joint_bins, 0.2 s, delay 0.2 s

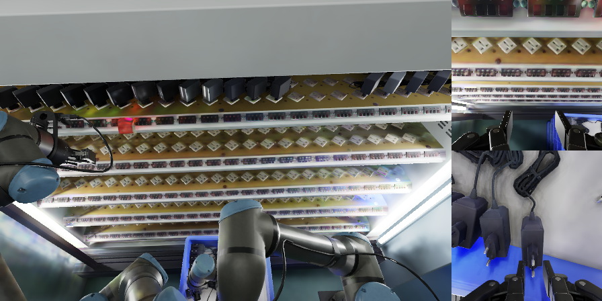R joints -4 -151 -113 10 95 160, 151 186 -252, -7 25 -97, -96 -28 0, 25. L joints -46 -55 -109 -86 72 40, 378 448 412, 47 -2 -88, 1 -100 2, 54. Camera -81 10 948, 67 0 -74, -3 -100 -2

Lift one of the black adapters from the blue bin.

128 126 130 129 128 128 73 128 128 128 128 128 128 159
